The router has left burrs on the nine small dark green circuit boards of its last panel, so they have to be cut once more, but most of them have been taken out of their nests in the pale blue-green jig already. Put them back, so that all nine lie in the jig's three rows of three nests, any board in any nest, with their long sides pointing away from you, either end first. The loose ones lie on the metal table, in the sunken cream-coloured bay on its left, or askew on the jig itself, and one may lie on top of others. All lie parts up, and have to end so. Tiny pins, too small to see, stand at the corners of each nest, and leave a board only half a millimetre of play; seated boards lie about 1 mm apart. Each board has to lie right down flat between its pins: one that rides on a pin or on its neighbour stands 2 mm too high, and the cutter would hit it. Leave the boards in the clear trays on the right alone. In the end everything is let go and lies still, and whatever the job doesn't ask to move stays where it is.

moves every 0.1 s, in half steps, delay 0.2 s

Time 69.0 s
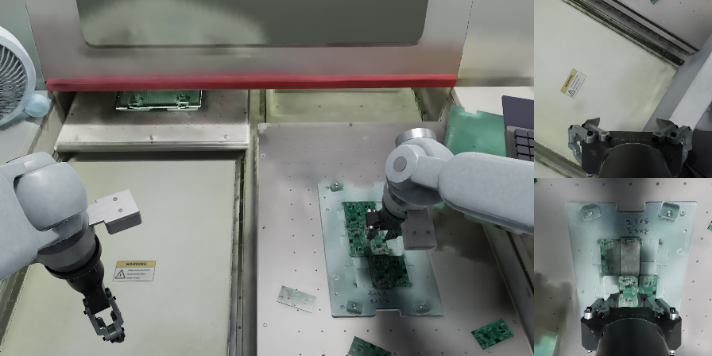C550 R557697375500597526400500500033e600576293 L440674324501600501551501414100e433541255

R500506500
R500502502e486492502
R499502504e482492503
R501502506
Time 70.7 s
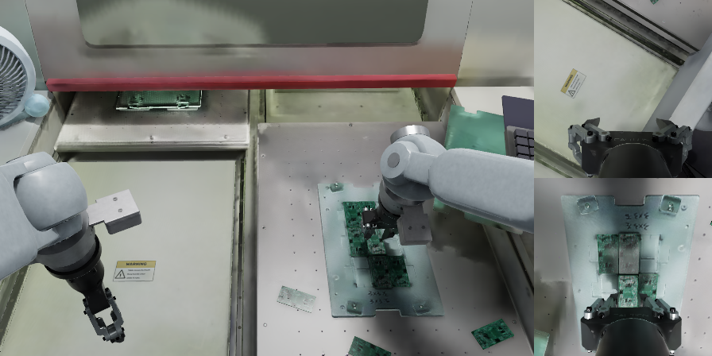C550 R556700377500597524400500500033e596577295 L440674324501600501551501414100e433541255

R502498498
R502496488
R503492479
R503496467498500500478e502474486
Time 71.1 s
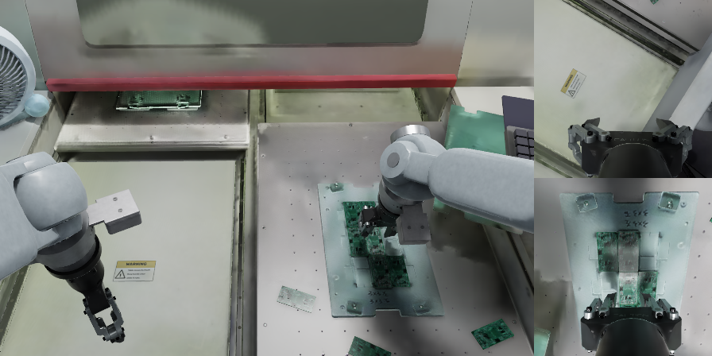C550 R556699378500597525400500501042e596577295 L440674324501600501551501414100e433541255

R502500461498500500478e499472484
R504506473498500500484
R502512488498500500495
R505514495
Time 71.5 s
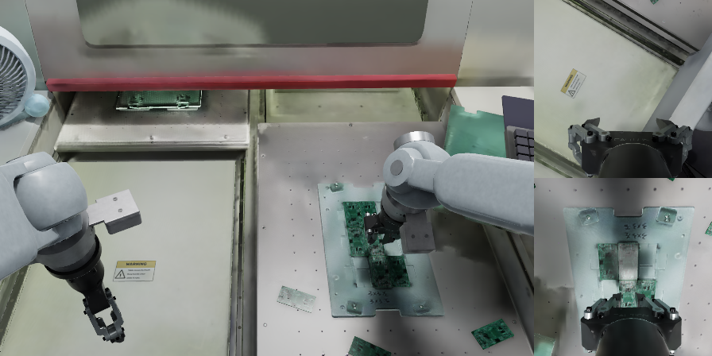C550 R556698373500597525400500500024e596573293 L440674324501600501551501414100e433541255

R503516495
R502510498
R504506497
R504504497
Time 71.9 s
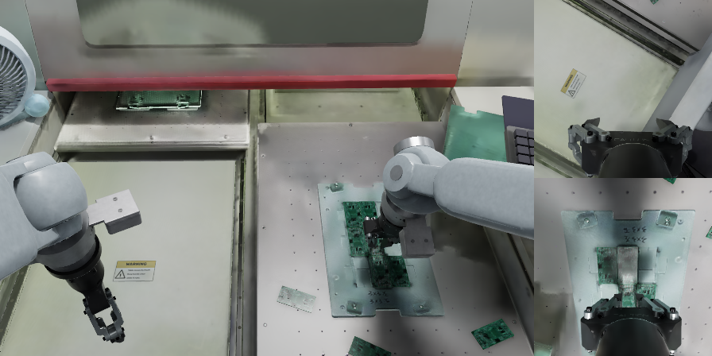C550 R556700372500597525400499501021e596573293 L440674324501600501551501414100e433541255

R504504497
R504504497
R504504497
R504504497
R502504498
R502504498
R509492492500504500500
R514480486500508500500
R540470461502530500525
R561464441506548499525
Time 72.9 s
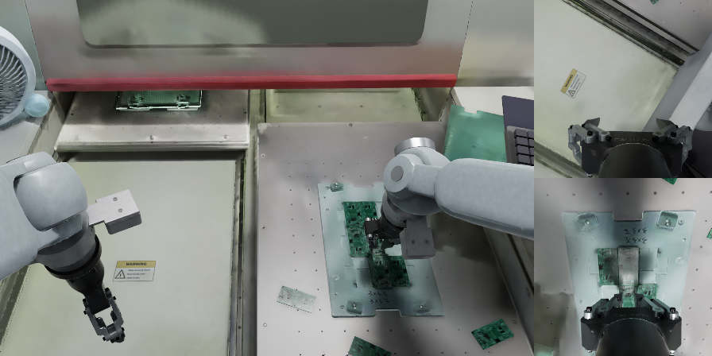C550 R556700372500597525400500501021e597573293 L440674324501600501551501414100e433541255

R576474422506556497519
R575484416504558499506
R577492414504558499500e530466450
R580496418504558497500e525470453
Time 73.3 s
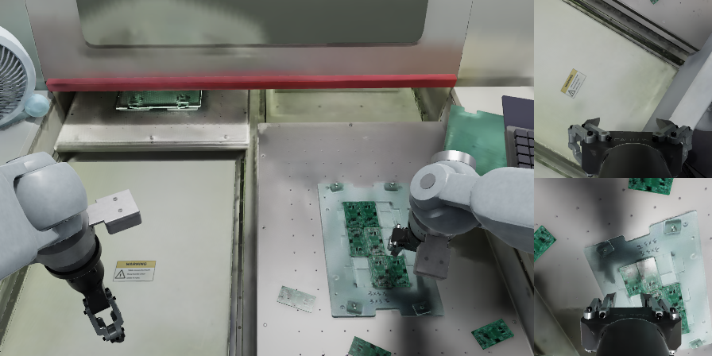C550 R570694360510596527407500537045e604566283 L440674324501600501551501414100e433541255

R580498418503558495500
R580500418503560495500
R577504416501558496500
R578508418501558496500
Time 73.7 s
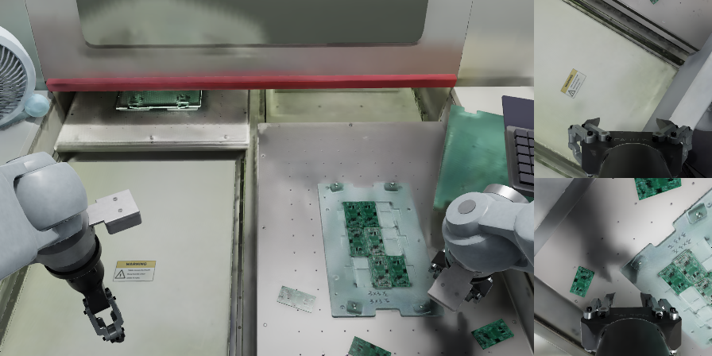C550 R587693344523595522432499573045e611561274 L440674324501600501551501414100e433541255

R557512438502544498500
R536512460500528498500
R515506481500514500500e495492497
R503500493e489490498
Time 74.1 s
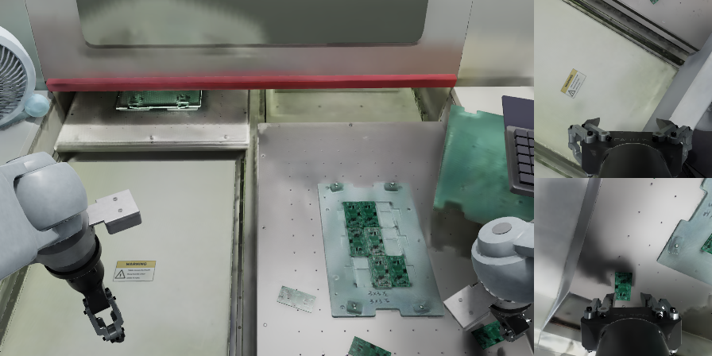C550 R601695330533594514462500593045e617562268 L440674324501600501551501414100e433541255

hold
hold
hold
hold
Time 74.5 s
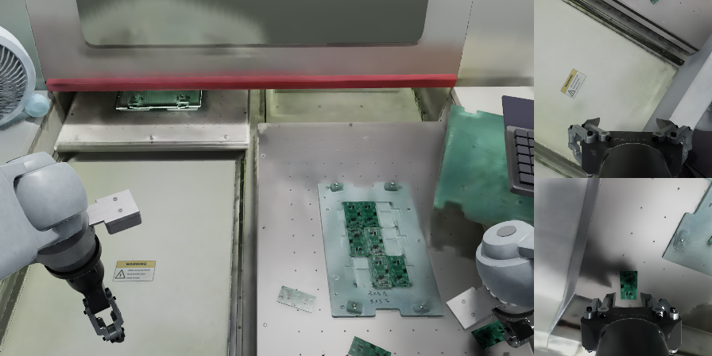C550 R603696328533594512466500594045e616561268 L440674324501600501551501414100e433541255

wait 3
R498512502
R499524504500498500500
R501528504
R501524504
R501518504e484498515
R503512504e482494511
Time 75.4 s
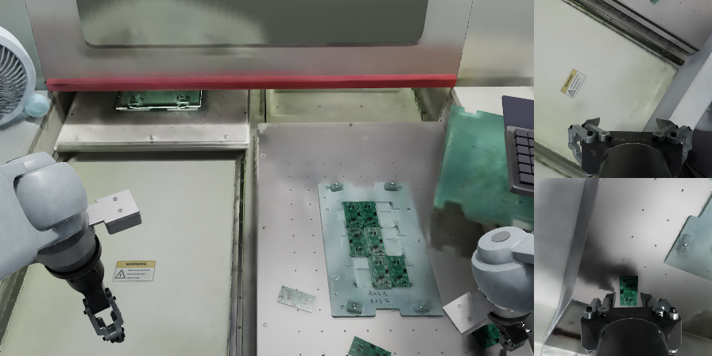C550 R602700328533594512465500594045e616562271 L440674324501600501551501414100e433541255

R504506501
R504504499
R504502499500500500479
R504502499500500500479
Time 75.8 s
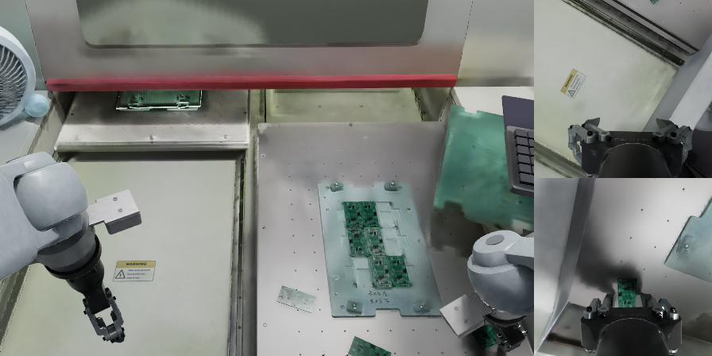C550 R602702329533594513465500594045e614562272 L440674324501600501551501414100e433541255

R502502500500500500483
R500504500500500500492
R500502500500500500492
R502502500500500500492
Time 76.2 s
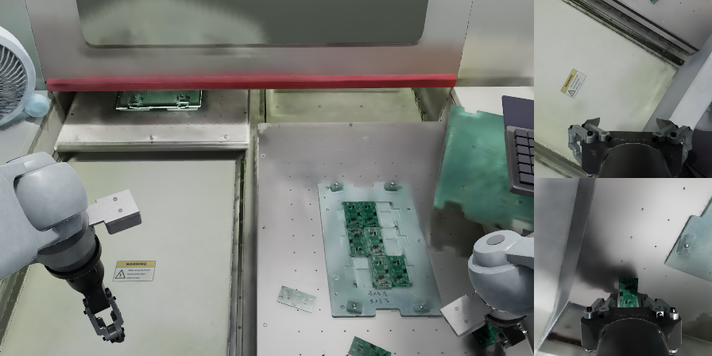C550 R602702329533594513465500594033e614562272 L440674324501600501551501414100e433541255

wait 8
R497490505500496500490
R493478509500494500490
R472462539500472502490
R452456565499452504490
R441462583499444504490e460480513
R438474588498442502490e457488523
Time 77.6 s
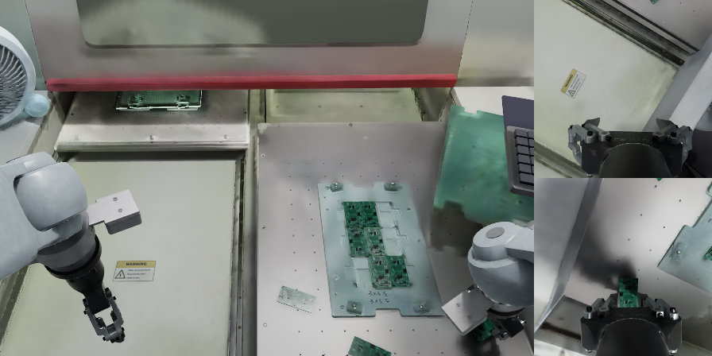C550 R598698333529594516452500588033e612560272 L440674324501600501551501414100e433541255

R438484589498440502490
R436492590498440502490
R436496590498440502490
R434500588496440503490
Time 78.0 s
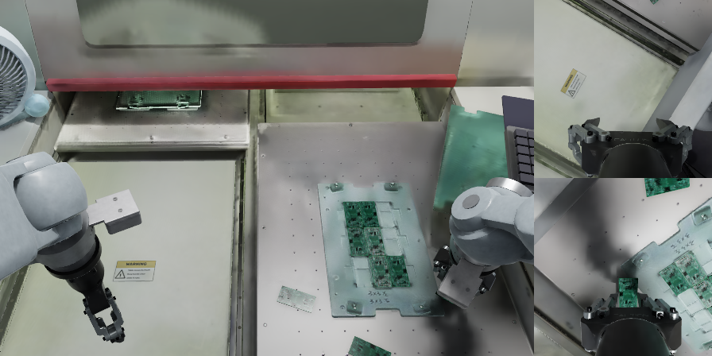C550 R586693348519595523422500563033e605558275 L440674324501600501551501414100e433541255

R438504589496442503490
R438510589498442500490
R455514568498458500490e463530543
R469518546498474500490e467524532
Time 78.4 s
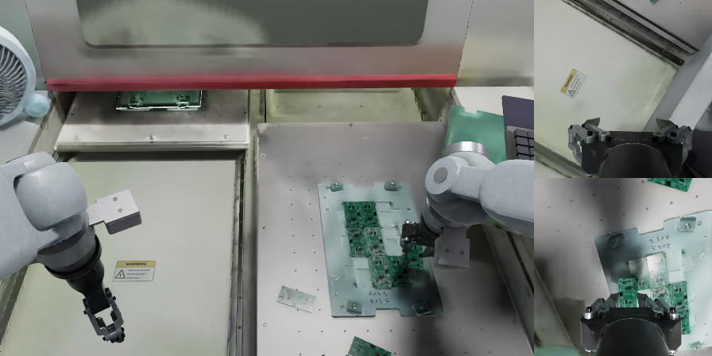C550 R571694367504597526401500517033e599564285 L440674324501600501551501414100e433541255

R494510525500488498490
R502504510
R501498504
hold
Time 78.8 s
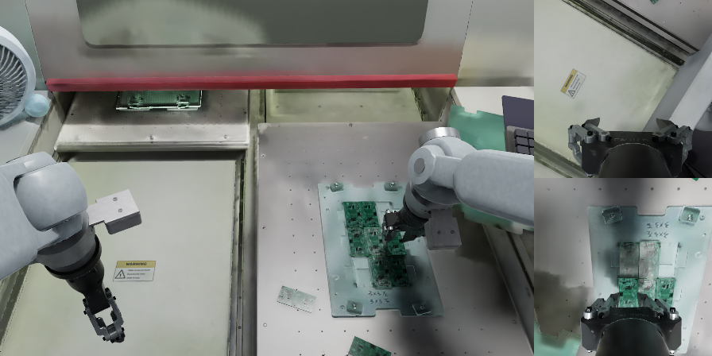C550 R565697374500597524400500500033e594568291 L440674324501600501551501414100e433541255

hold
R500506502
R501516504
R499516504
R498512502
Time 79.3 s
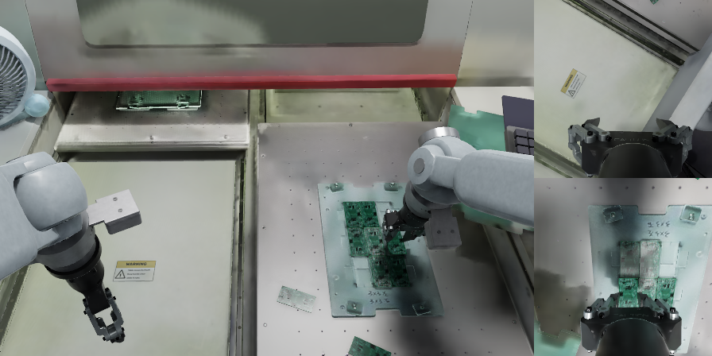C550 R565698374500597525400500500033e594569291 L440674324501600501551501414100e433541255

R499504504
R499502506
R497500507
R497500507
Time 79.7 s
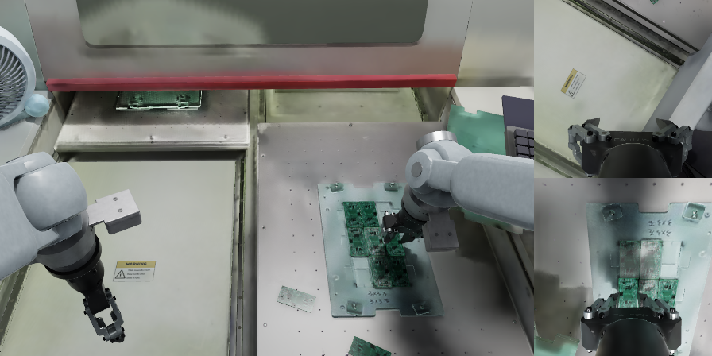C550 R565700375500597525400500500033e593570292 L440674324501600501551501414100e433541255

R498500511
R498500514
R500500512
R500500510
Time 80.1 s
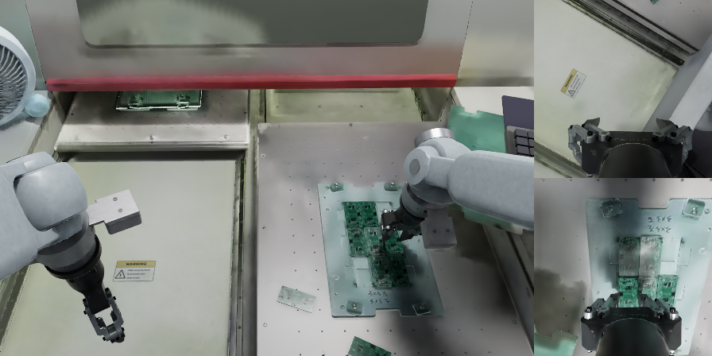C550 R565700376500597525400500500033e593571293 L440674324501600501551501414100e433541255

R500498510
R500498510
R500498510
R500498510
R500496510
R500496510
R501498506504500501514
R500498502504500501511
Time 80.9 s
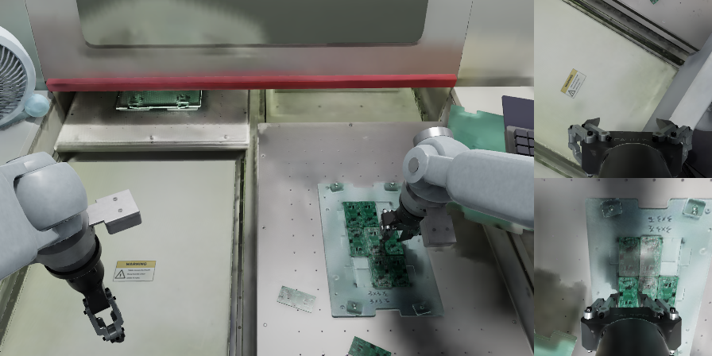C550 R565700376500597523400500499033e592571293 L440674324501600501551501414100e433541255

R500496502502502502508
R496498499
R498494490
R499490482
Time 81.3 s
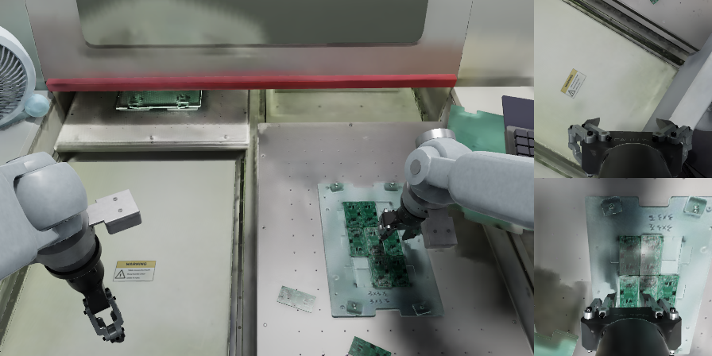C550 R565700377500597525400500500042e593571292 L440674324501600501551501414100e433541255

R500490476500500500478
R501494471500502500478
R503502481500502500484
R503510491500502500495
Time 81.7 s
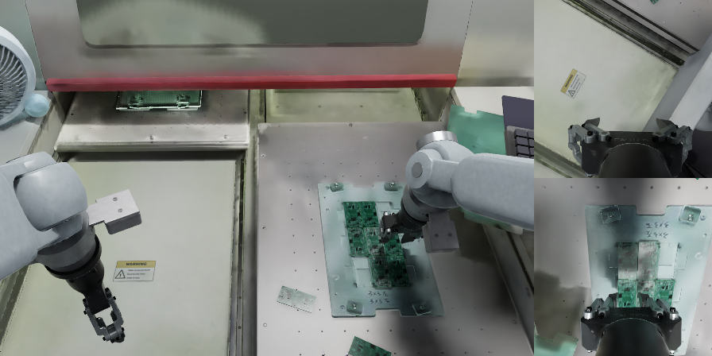C550 R564698373500597525400500499031e594569291 L440674324501600501551501414100e433541255

R504512499e491502506
R504514497e489502506
R502508500
R502504500
